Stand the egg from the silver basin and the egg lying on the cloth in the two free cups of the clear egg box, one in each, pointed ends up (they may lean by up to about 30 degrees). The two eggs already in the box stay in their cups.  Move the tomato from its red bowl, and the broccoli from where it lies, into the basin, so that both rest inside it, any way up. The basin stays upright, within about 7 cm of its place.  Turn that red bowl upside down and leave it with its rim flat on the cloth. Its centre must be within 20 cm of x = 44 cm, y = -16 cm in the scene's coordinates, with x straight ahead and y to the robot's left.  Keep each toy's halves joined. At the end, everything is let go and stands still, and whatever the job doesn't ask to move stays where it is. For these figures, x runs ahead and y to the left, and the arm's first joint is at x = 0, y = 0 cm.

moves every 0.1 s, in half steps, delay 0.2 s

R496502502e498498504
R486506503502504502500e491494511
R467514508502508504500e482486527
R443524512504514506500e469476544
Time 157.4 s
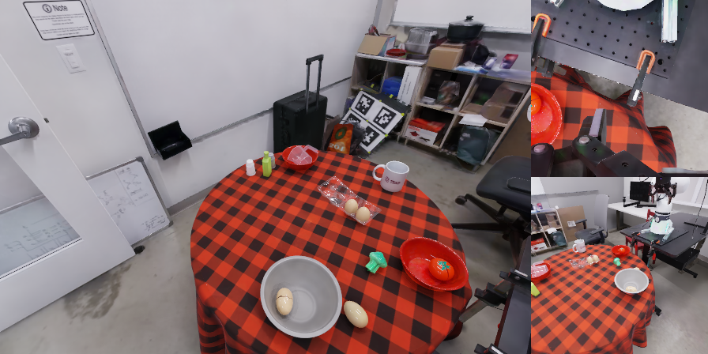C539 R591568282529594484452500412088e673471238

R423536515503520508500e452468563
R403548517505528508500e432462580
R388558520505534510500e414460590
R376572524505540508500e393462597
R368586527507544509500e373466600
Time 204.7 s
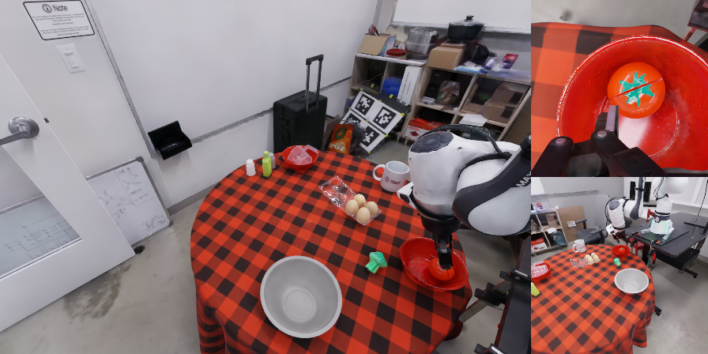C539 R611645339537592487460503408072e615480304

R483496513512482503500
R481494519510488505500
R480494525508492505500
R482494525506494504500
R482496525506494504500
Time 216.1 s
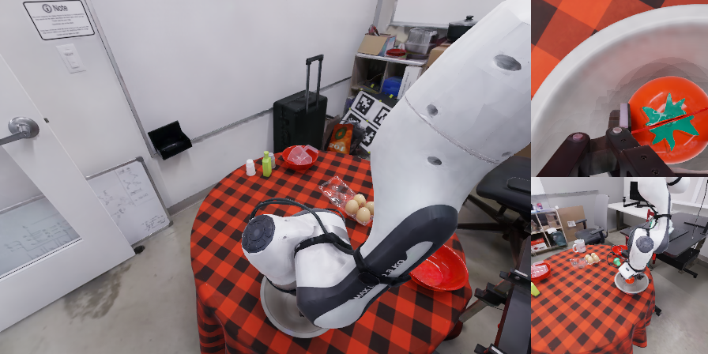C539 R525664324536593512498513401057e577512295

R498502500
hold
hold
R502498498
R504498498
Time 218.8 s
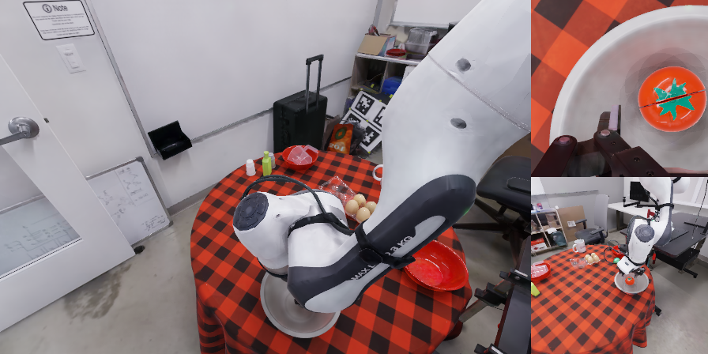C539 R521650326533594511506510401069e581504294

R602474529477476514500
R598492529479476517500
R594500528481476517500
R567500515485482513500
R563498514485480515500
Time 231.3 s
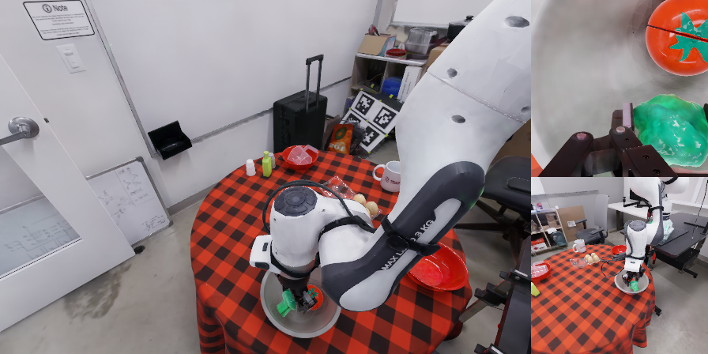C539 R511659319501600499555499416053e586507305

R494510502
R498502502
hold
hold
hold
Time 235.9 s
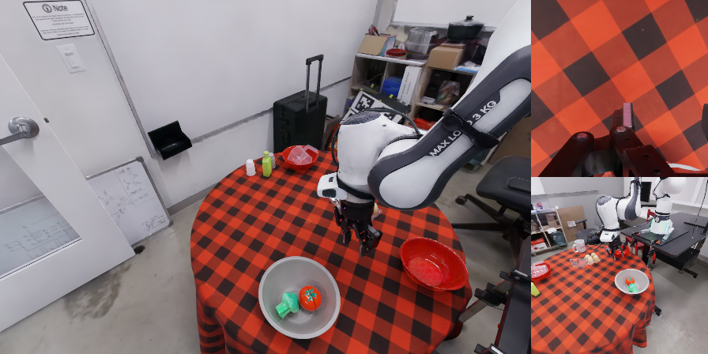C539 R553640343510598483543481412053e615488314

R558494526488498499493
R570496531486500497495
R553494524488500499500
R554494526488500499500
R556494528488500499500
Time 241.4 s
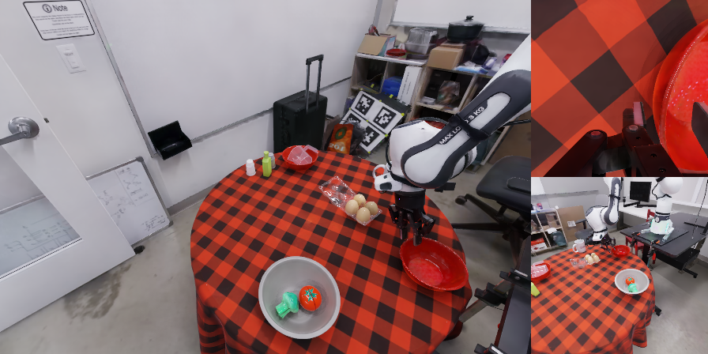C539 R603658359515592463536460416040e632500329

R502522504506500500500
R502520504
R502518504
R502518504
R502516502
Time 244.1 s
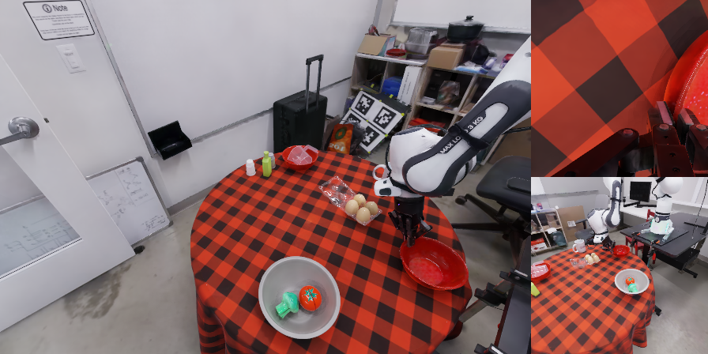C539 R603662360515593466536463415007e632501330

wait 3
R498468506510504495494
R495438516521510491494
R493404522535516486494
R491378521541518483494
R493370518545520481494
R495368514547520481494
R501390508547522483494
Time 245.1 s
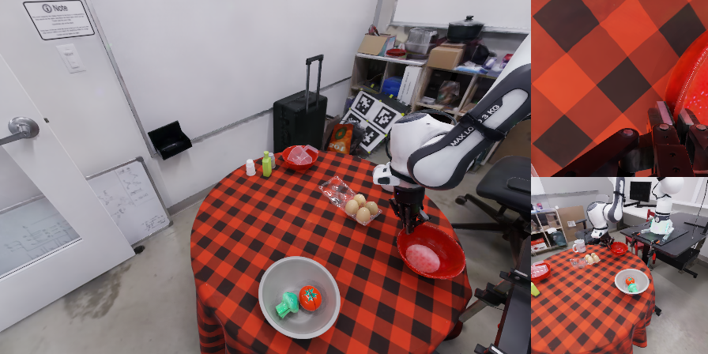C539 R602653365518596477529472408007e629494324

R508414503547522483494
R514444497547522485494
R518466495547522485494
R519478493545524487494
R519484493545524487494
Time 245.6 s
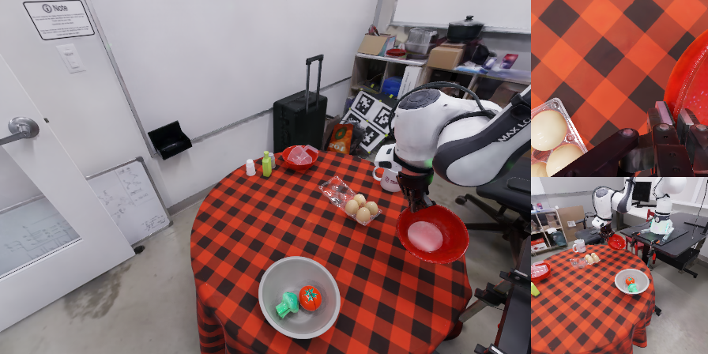C539 R601633369530595503516499401007e624479307

R516482497545524487494
R516482499545522485494
R520480499545522483494
R522478501547522481494
R522478501547524481494
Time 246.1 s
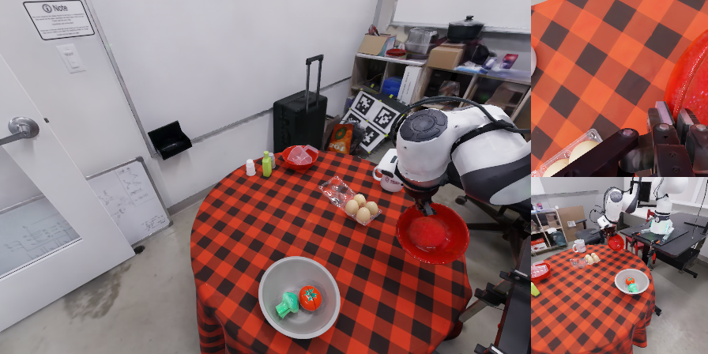C539 R604630369542587526503527404007e619477300

R522480503547524481494
R522484505545522481494
R524492508545522481494
R524498508546522479494
R521504509548522479494
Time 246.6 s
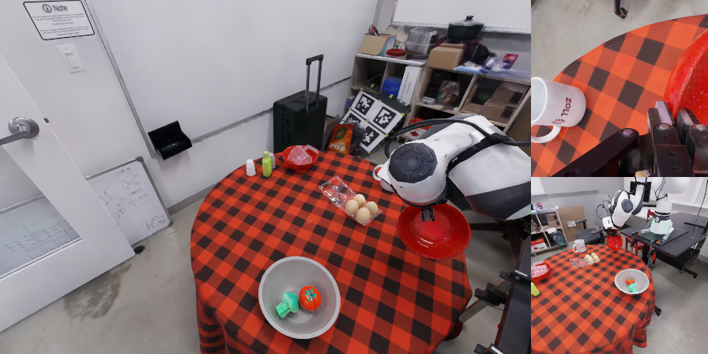C539 R608624369557570544494556418007e612477296

R517508513548520479494
R515512517548520479494
R515516519548520477494
R515518519548520477494
R515522515548522477494
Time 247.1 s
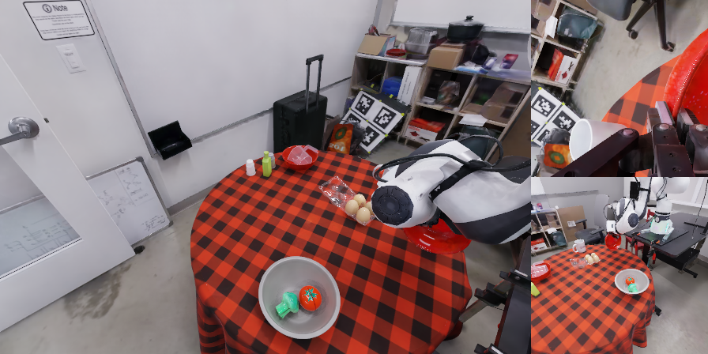C539 R612622368570549552492578438007e602483296

R515524509548524477494
R516524507548526477494
R516526505546526477494
R516526505546526477494
R518526505546524477494
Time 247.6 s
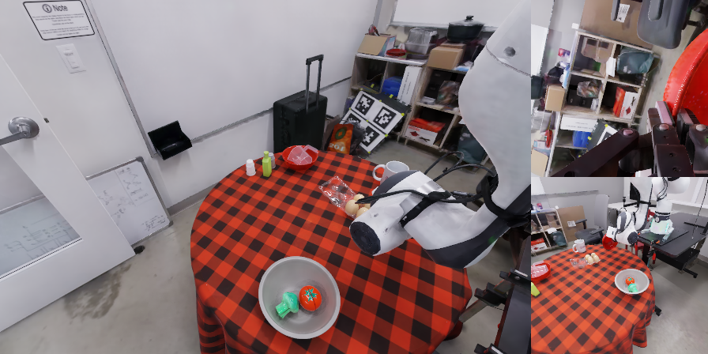C539 R615623370581524554496594465007e589496298

R518528503548524477494
R518528501548524477494
R508542499535520480494
R500552496523514486494
R496554494515510489494
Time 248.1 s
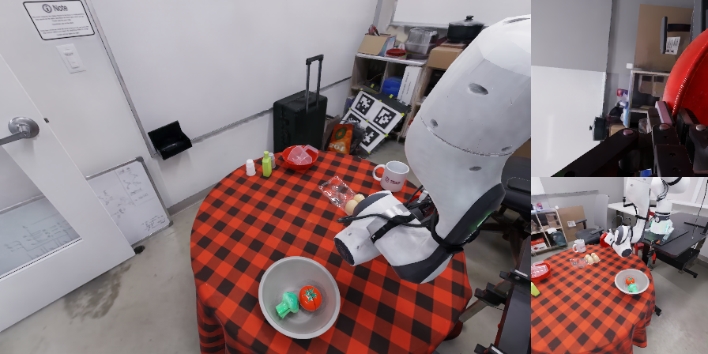C539 R618624371589500545503600494007e579512299

R497548492509508493494
R499542490507508492494
R499536488504508494494
R501534488504508494494
R501534486504508494494
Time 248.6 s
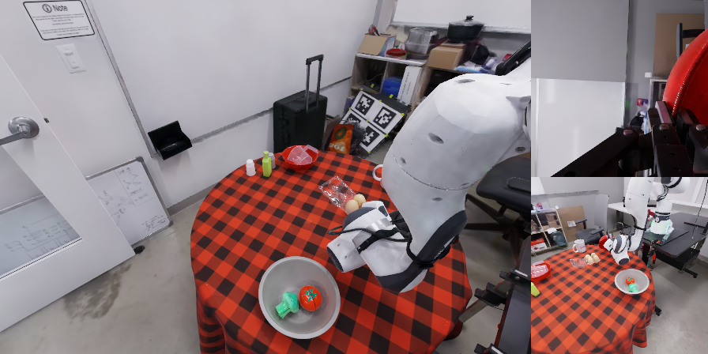C539 R617630371590493542507600502007e575524300

R503534486504508494494
R503530486502506494494
R505526486500506494494
R507520486500506496494
R507518484500506496494
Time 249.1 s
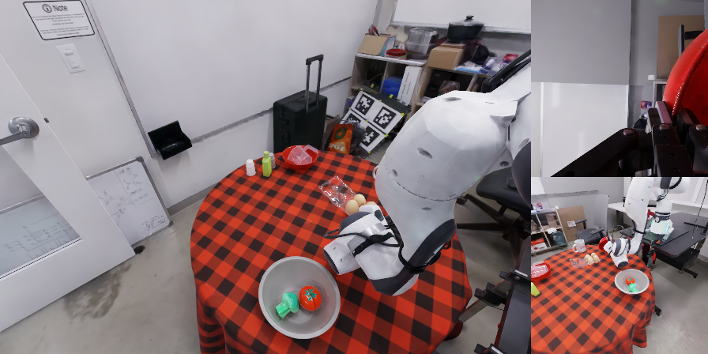C539 R616633371591491541508600504007e574529301

R507518484500506496494
R509518485500506496494
R507516488
R505516492
R504514494
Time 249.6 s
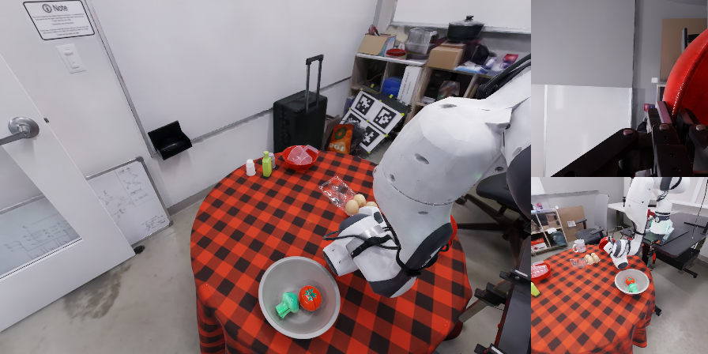C539 R616634371591489540510599505007e574530301

R504514498
R504512498
R504512498
R504512498
R504512500
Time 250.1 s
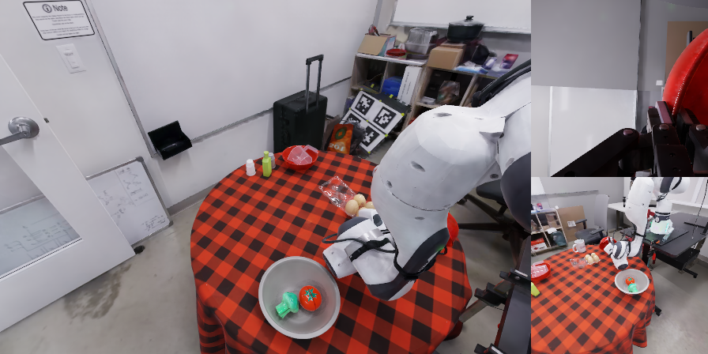C539 R617634370591487539511599506007e573532300

R502510500
R502510502
R502510502
R502508502
R502508502
R502508502
R502508502
R502508502
R502506502
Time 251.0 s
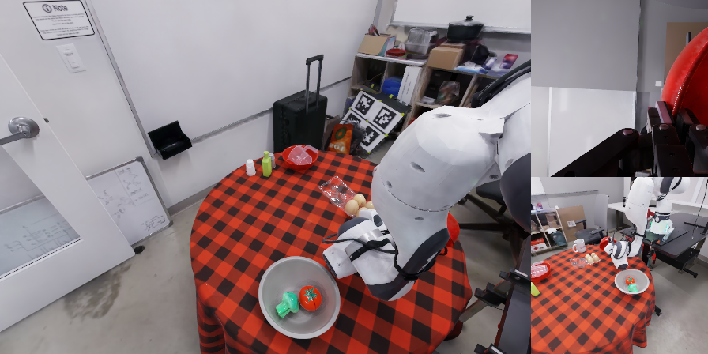C539 R617635369591487539511599506007e573533300

R502506502
R502506502
R502506502
R502506502
R502506502
R502506502
R502506502
R502506500
R502506502
R494506498496500506517
R486506495493500510517
R482508493491500517530
R479490491493500518521
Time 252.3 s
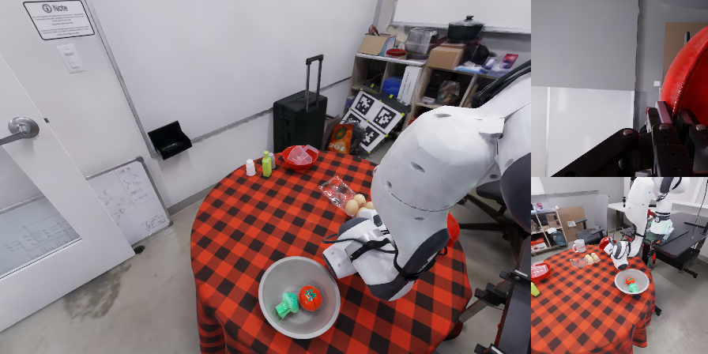C539 R617635370591488539511599505007e573533300

R479478489491502519525
R481468487491502521516
R489466485488502527525
R495468486486502531521
R499470486484502533525
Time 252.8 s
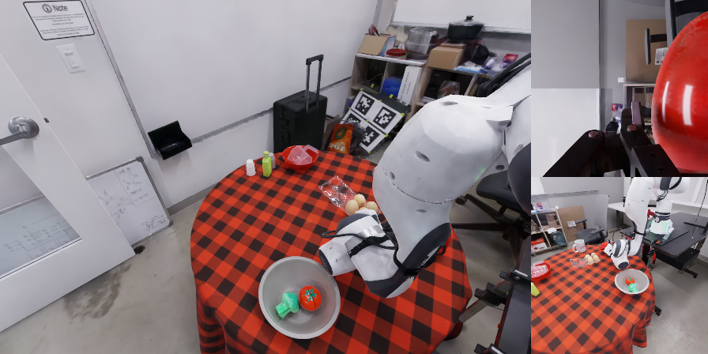C539 R613643369592506540495600498046e575529301

R501470488484500535516
R503478488484500535518
R503484490484498533513
R503492490484496533509
R503496490484494533500
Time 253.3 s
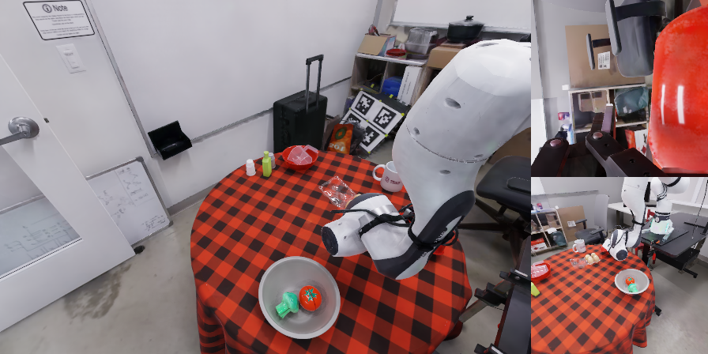C539 R611648368588532535470595488078e580517304

R503496490486494527506
R503494490488496523500
R501490490493496514500
R499490490496494506500
R497488492498494500500
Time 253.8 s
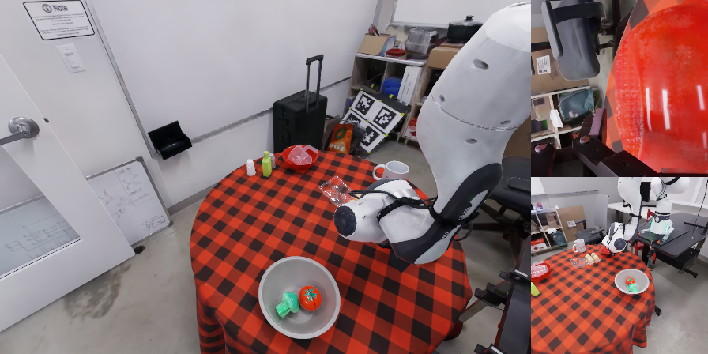C539 R610655368578554531449584480088e587509308

R497490492500494496500
R496494494500494494500
R498498496503494492500
R492500495503496492500
R484502497505496492500
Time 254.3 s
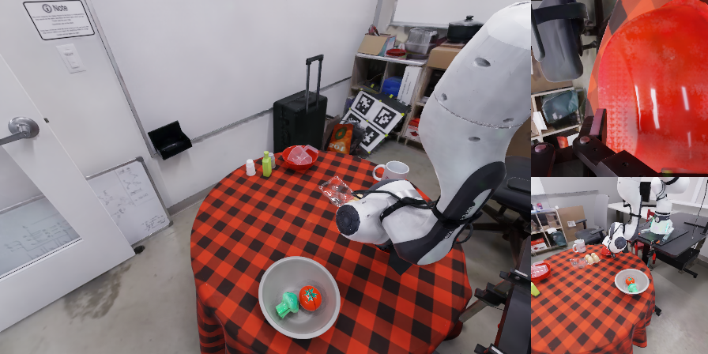C539 R608658365575559530446581478088e588509309

R470494494505496492500
R462488491507498492500
R459480487507498492500
R459474485507500490500
R459460483507500488500
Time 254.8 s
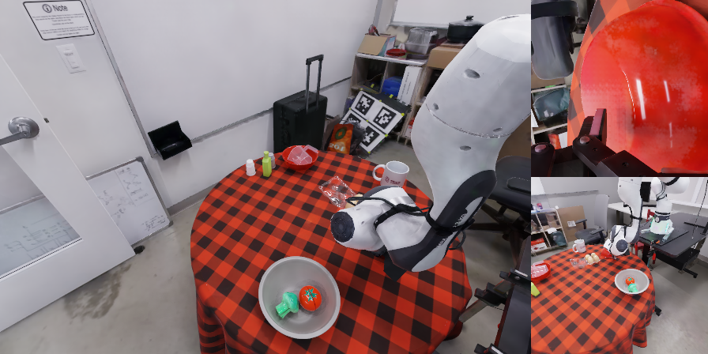C539 R603662363574560530445580476088e586512309

R461450481507500486500
R461416483507498486500
R461382481505498486500
R459346479505498486500
R473362482503498488500
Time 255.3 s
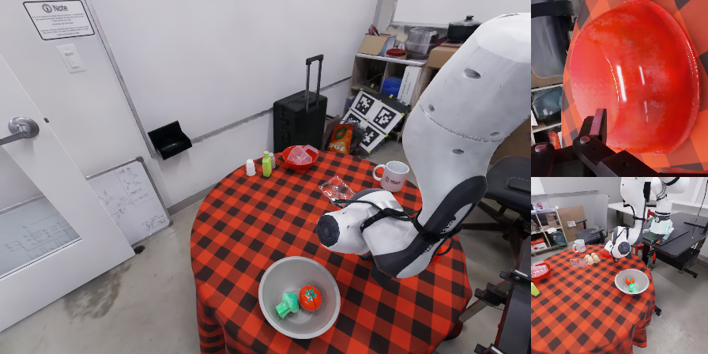C539 R593660360574560530444580477088e584511306

R476348476503498488500
R496382476501498488500
R509410479501498488500
R519436481501498488500
R525452484501498488500
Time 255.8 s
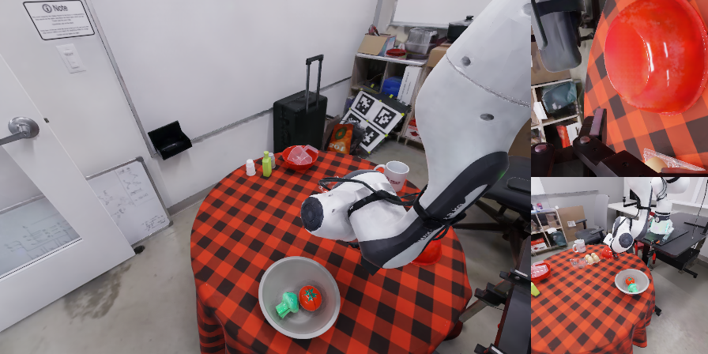C539 R584643359574560531444580478088e587501301

R525458486501500488500
R521458487503500488500
R515460489503498490500
R509468493502498494500
R504480496
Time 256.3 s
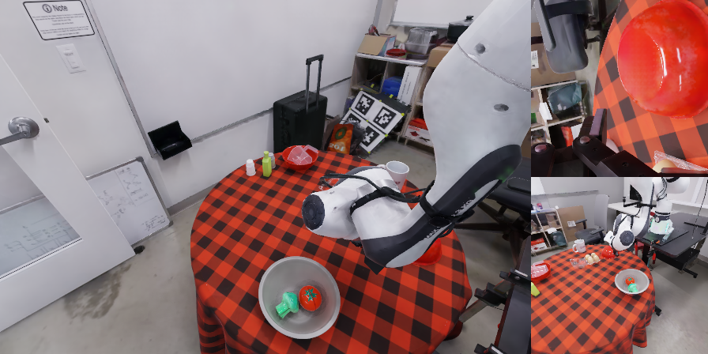C539 R586639358576558531447582478088e588499300

R504492500
hold
R502506504
R500506506
R498506506
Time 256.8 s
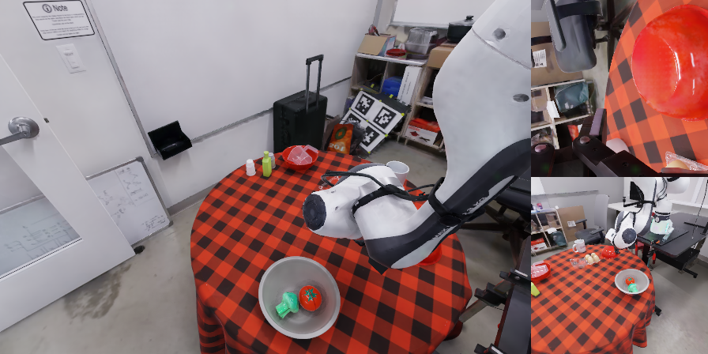C539 R587635356576556532449583478088e589496298

R498506506
R498506506
R498506506
R498506506
R498506506
R498506506
R498506506
R498506504
R498504504
R498504502
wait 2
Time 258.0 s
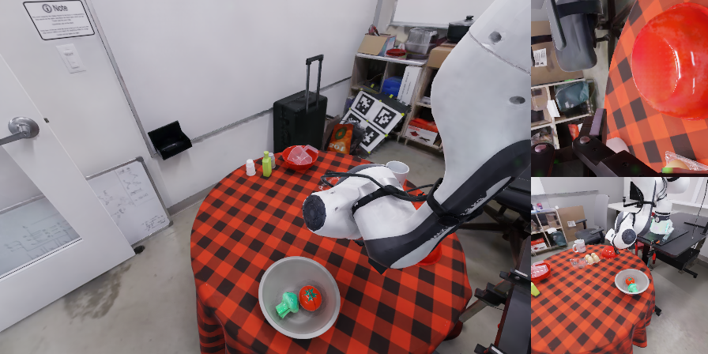C539 R587636357577556532449583478088e589497298

hold
hold
hold
hold
hold
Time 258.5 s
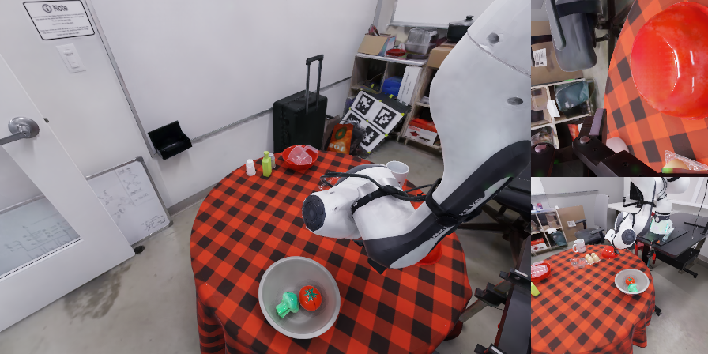C539 R587636357577556532449583478088e588497298

done
